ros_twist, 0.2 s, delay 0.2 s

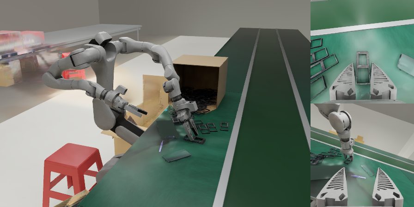R 365 -250 184, 94 1 -35, 12 -95 28, 119. L 640 -117 28, 46 -7 -89, -15 -99 0, 67. Camera 946 -1674 810, -31 89 -34, 94 33 0

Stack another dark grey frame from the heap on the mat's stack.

right_twist: {linear: {x: 0.000, y: 0.000, z: 0.000}, angular: {x: 0.00, y: 0.00, z: 0.00}}
right_gripper: {position: 0.119}
left_twist: {linear: {x: -0.100, y: 0.131, z: 0.091}, angular: {x: 0.04, y: -0.03, z: -0.52}}
left_gripper: {position: 0.068}
